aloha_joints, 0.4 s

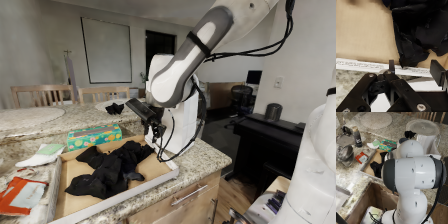R joints 14 -2 5 -144 -3 156 103, 498 161 112, 23 5 -97, 96 16 23, 56. Camera 21 425 401, 76 -57 -30, -59 -81 4
[0.241, -0.027, 0.079, -2.507, -0.061, 2.731, 1.801, 0.64]

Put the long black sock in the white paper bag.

[0.245, 0.160, 0.042, -2.493, -0.195, 2.923, 1.931, 0.63]
